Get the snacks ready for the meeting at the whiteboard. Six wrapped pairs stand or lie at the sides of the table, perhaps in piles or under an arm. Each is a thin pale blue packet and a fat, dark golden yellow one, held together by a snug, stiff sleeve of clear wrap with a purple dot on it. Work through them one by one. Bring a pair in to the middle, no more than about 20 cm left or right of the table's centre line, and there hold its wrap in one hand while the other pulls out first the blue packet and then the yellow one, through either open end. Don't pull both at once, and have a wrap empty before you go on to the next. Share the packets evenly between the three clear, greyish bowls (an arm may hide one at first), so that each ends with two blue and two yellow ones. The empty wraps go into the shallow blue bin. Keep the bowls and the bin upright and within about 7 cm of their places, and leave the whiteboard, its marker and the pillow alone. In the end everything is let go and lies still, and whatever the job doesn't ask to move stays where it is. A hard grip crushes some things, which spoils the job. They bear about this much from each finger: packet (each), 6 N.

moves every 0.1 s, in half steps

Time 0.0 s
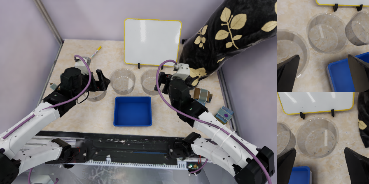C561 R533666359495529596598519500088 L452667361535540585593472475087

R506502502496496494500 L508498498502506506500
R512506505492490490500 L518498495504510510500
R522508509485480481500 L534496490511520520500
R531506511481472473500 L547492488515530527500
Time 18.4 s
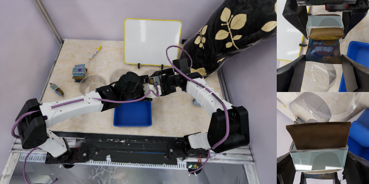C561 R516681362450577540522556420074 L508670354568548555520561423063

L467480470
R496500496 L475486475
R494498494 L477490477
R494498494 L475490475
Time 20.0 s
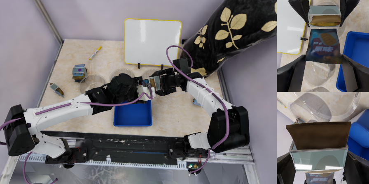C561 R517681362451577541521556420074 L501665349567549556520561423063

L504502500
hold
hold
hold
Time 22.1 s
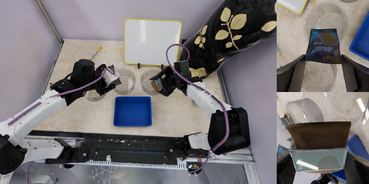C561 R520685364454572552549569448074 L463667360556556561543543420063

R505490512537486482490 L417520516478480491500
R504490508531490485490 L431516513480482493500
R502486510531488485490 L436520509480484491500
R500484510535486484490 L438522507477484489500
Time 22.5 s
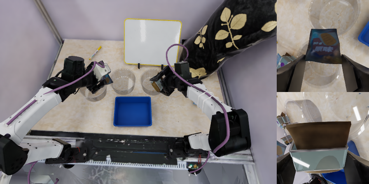C561 R521686365455569556558571459074 L450670363552560561552535422063

R500486510537484482490 L421526516475480487500
R500488508531488485490 L439522513480484491500
R500486510533488484490 L449536512475484489500
R501484512537486482490 L455548514471486487500
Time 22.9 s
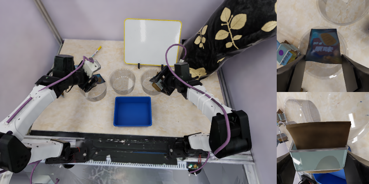C561 R521686365454567559564571469074 L440672365548563562560528425063

R500484510539486482490 L449556518469482485500
R501482512541484482490 L447568521469478485500
R501480514541484482490 L463574516471480483500
R501480514541484482490 L473578515471484483500
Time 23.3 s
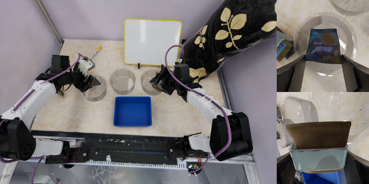C561 R521687365454562563572568485074 L431683368545569557568515428063

R499480514535490484490 L480566511477488485500
R499478512533490486490 L486562511481490489500
R499478512531492488490 L494552506488492491500
R501478512529494489490 L496550508490492490500
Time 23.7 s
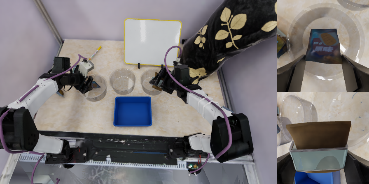C561 R521687366453559566576565496074 L429691369545572553571507430063

R498480510528494491490 L494550508490492490500
R498478510526496493490 L494544508490492490500
R498480510524496495490 L494536506492492492500
R498480510522498495490 L496532504494494492500
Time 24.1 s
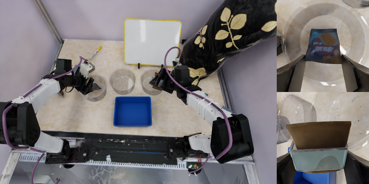C561 R522687366453557567578562502074 L429696369545573552572505431063

R498478510522498495490 L496532502494494492500
R498478508520498495490 L496532502494494494500
R498480508520498495490 L496534502494494494500
R496480508520498497490 L496528502494494494500
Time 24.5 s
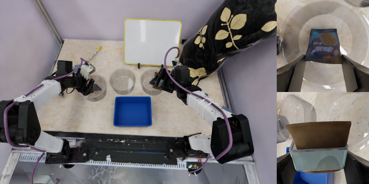C561 R522687366453556568579561505074 L429699369545573552572504431063

R496480508518500497490 L496522502494496494500
R496480506516500499490 L496518502494496494500
R496478506516502499490 L496516502494496494500
R498480506514502499490 L496514500494496494500
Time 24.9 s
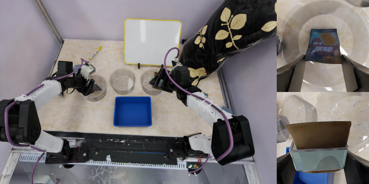C561 R521685366453553570580560508074 L429700370545573552572504431063

R500486508510502500490 L496514500494496494500
R502494506 L496512500494496494500
R502502504 L498508500496496496500
R502504500
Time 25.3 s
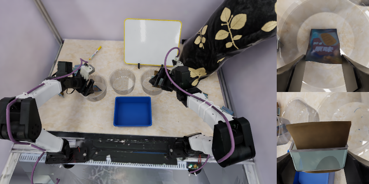C561 R521684367453550573580559510074 L428702370545574550574501432063

R502504498
R500504498
R500504498
R500504498
R500504498
R500504498
R500504498
R500504498
R500504498
hold
R500504498
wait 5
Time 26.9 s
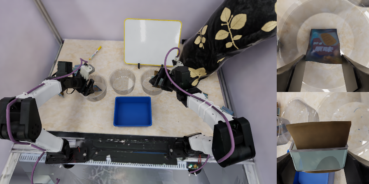C561 R521684367453550573580559510074 L428702370545573551574500433063

R500504500504496496490 L500498498500500500524
R500504500510492492490 L500498498500500500524
R500504502521484485490 L498492496500500500518
R498500506533478478490 L496484494
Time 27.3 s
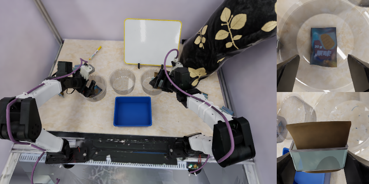C561 R522686366453551572582555514074 L428702370545573551574500433086

R496492510545474476490 L492468490
R493484514551470474490 L487452485
R491476514555468473490 L495432480498496496500
R489470517557468473490 L505416482498492490500
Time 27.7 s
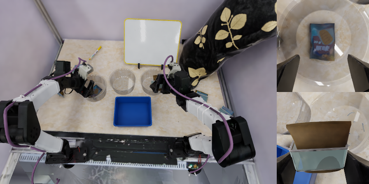C561 R523690366452547574586543529074 L427699367545574550575499434086

R487466517559468475490 L533420480491484480500
R487466515559468473490 L555434475483474471500
R487464515559466473490 L573452473474470465500
R487464515559466473490 L585460472470468461500
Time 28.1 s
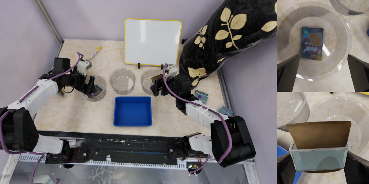C561 R523690367446538575584521550074 L434690365548572550581487442086

R487466513559466473490 L583460480470464461500
R488470511559468473490 L581456484472462461500
R488472511559468473490 L582452488474460461500
R488472511559470473490 L580450494476460461500
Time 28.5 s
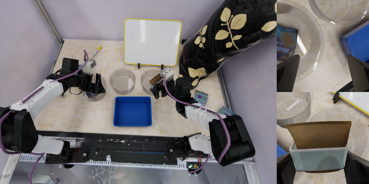C561 R522690366439530574577498564074 L446689360553572545584464460086

R490468510559470473490 L578448500478460461500
R490466508559470473490 L576448504478458461500
R490464508559470473490 L576448504478458463500
R488466507559470471490 L576448504478458463500
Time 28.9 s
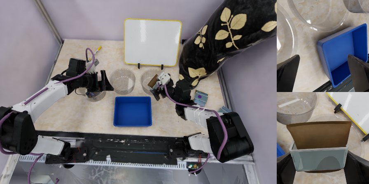C561 R521689366433524571567477571074 L456686358557569544582447477086

R492466506559470471490 L574448506478458463500
R492468504559470471490 L572448507478458463500
R494466502559472473490 L570448509478458463500
R492468500559472473490 L572450507478458463500
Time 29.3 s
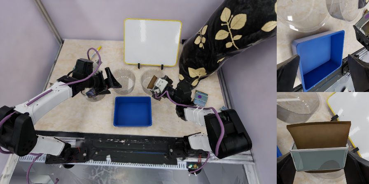C561 R520688366426518565551451571074 L469681356561566544573431502086

R492468498559472473490 L572454507476458463500
R490466498559472473490 L572456507476458463500
R492466498557474477490 L572460507474458463500
R492468498553476479490 L570464507474456463500
